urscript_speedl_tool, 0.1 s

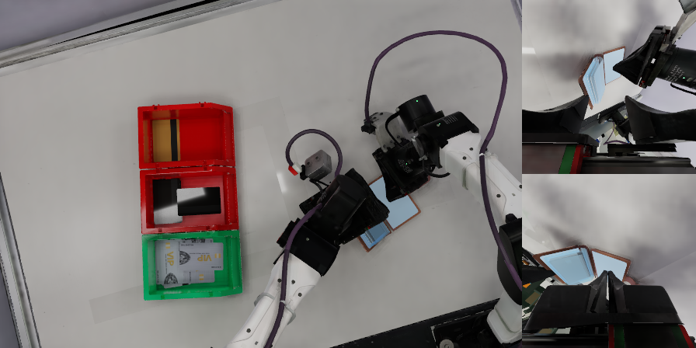R 259 1146 84, -35 91 -24, 76 42 50, 0. L 194 1080 34, 48 82 31, 69 -57 44, 77. Camera 1162, 0 99 11, 100 0 0

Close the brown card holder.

speedl(in_tool([0.000, 0.000, 0.000, 0.00, 0.00, 0.00]), a=5) # right
rq_move(255) # right
speedl(in_tool([-0.001, 0.004, 0.002, 0.00, 0.00, 0.00]), a=5) # left
rq_move(31) # left
